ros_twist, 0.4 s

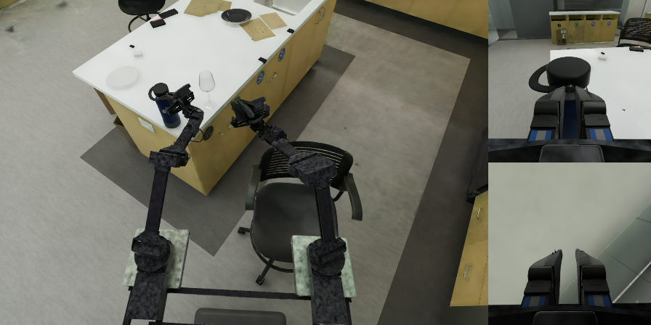R 426 19 482, -3 52 85, 1 85 -52, 18. L 700 352 237, 65 76 -4, 76 -65 -1, 11. Camera -177 -20 1112, 51 1 -86, 2 -100 0

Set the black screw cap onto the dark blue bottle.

right_twist: {linear: {x: 0.000, y: 0.000, z: 0.000}, angular: {x: 0.00, y: 0.00, z: 0.00}}
right_gripper: {position: 0.018}
left_twist: {linear: {x: -0.001, y: 0.000, z: 0.001}, angular: {x: 0.00, y: 0.01, z: 0.00}}
left_gripper: {position: 0.000}
